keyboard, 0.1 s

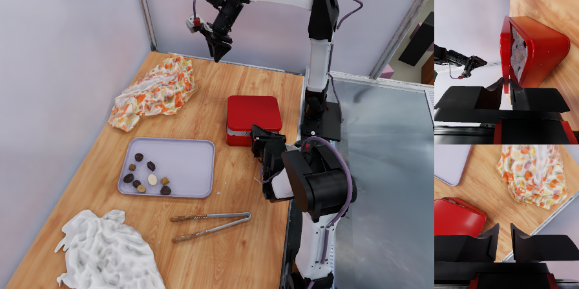R -17 624 794, -51 82 -26, -45 0 89, 28. L 126 729 543, 4 18 98, -1 98 -18, 14. Camera 817, -1 83 55, 100 1 0

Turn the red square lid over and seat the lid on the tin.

L> a1 r1 s2 i1 x14
